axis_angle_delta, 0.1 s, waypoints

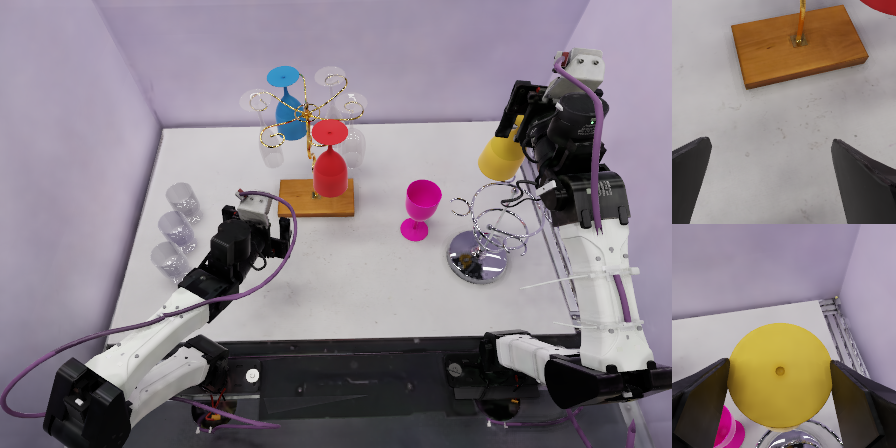R 337 -320 449, 97 -18 -15, -19 -98 -2, 75. L 289 179 170, 90 -27 -34, -28 -96 1, 91. Camera -204 25 954, 53 0 -84, -2 -100 -2

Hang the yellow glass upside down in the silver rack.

right position: -0.3 -5.7 1.0; rotation: -0.40 -0.49 -0.77 7.5; gripper: 3.4
left position: 0.7 -5.8 0.6; rotation: -0.31 -0.44 -0.84 8.0; gripper: 9.1
